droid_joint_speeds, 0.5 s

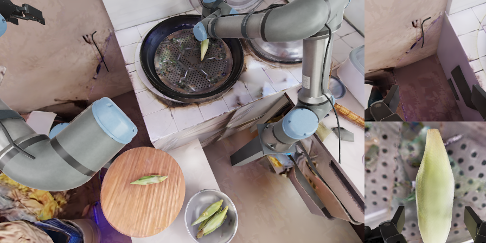R joints -52 -125 -90 -56 90 52, 605 -171 350, 0 0 -100, -25 -97 0, 75. L joints -46 -53 -111 -84 70 41, 373 525 748, 50 0 -87, -3 -100 -2, 88. Camera -230 20 1221, 36 -2 -93, -7 -100 0

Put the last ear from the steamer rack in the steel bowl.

[0.00, -0.01, -0.01, 0.02, 0.00, 0.00, 0.61, 0.00, 0.00, 0.00, 0.00, 0.00, 0.00, 0.00]
